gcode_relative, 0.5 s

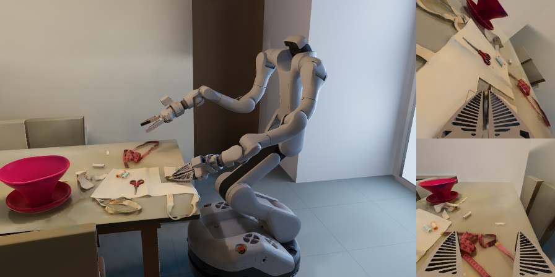R 521 -230 147, 91 0 -42, -2 -100 -3, 119. L 485 200 30, 69 -57 -44, -11 -70 71, 8. Base. Camera 957 1756 813, -36 -87 -34, -93 38 0

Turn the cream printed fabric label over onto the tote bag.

T2 G91 G1 X0.4 Y1.6 Z0.9 A0.0 B-0.1 C0.0 S26.1
